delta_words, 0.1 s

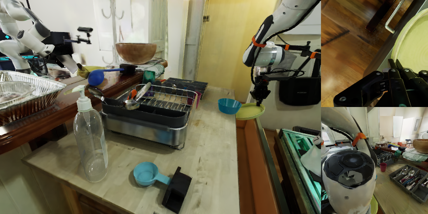R 606 383 846, 5 97 -25, -97 0 -22, 4. Camera 387, 1 45 90, 100 -3 0

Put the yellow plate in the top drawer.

R left 29 down 24 away 13 tipaway 2 tipleft 2 close 4
